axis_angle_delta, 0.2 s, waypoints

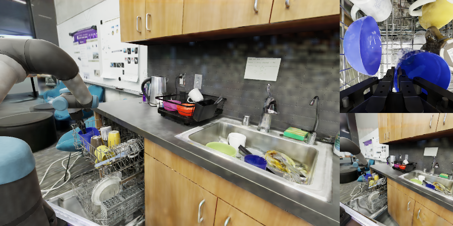R 631 489 570, 18 -13 -97, -42 -91 5, 5. Camera -139 -396 1021, 90 32 -28, 35 -94 4

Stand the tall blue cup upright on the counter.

position: -0.1 0.0 1.9; gripper: 0.0
